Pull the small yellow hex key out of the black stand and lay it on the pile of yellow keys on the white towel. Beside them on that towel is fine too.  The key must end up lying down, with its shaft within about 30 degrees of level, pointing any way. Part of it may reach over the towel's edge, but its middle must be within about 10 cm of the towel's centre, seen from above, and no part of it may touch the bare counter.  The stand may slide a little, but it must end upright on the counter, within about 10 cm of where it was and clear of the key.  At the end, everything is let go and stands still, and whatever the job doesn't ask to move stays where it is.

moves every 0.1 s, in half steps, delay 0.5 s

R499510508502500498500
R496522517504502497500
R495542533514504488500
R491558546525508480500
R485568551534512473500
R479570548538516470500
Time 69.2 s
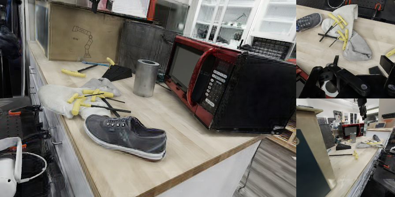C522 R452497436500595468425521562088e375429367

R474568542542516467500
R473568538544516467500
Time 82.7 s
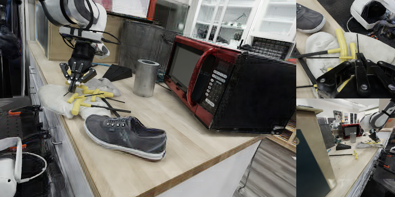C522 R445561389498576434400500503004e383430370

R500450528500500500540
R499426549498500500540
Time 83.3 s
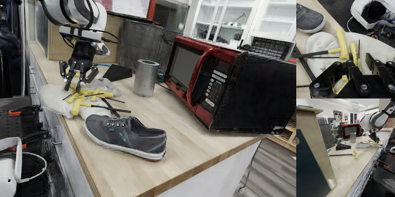C522 R445560389499576435400501503038e382429370

R489468534498502510509
R489482518496502511500
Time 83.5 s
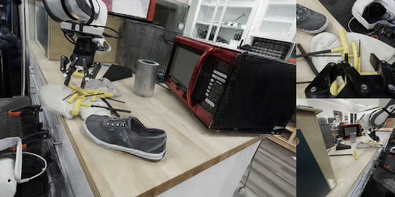C522 R446556392500576435400502503056e381429369

R489492510496502511500
R489496508496502511500
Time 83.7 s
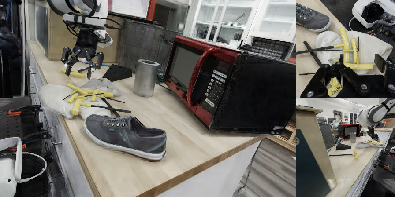C522 R446550398502576435400504502074e379429369

R489496510496502511500
R489496510496502511500
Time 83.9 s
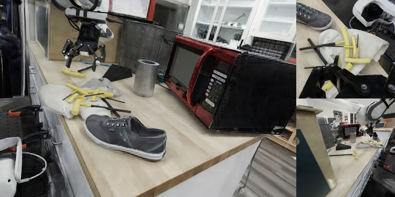C522 R447546402502576436400505502087e379429369

R491498509497500509500
R495500509499500506500
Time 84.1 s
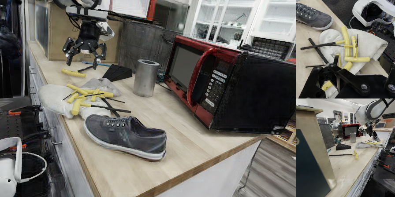C522 R447545403502576436400505502088e379429369

R499500504
hold
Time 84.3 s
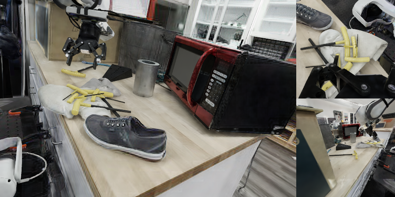C522 R447545403502576436400505502088e379429369

hold
hold
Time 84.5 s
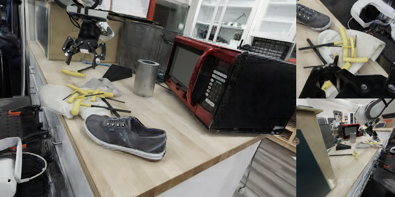C522 R446544403500576435400502503088e380429370

hold
hold
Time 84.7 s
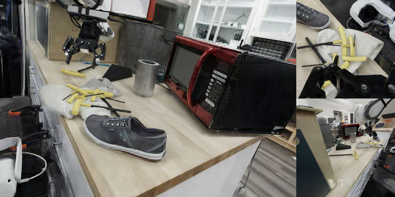C522 R445545404498575434400500502088e380429371

hold
hold
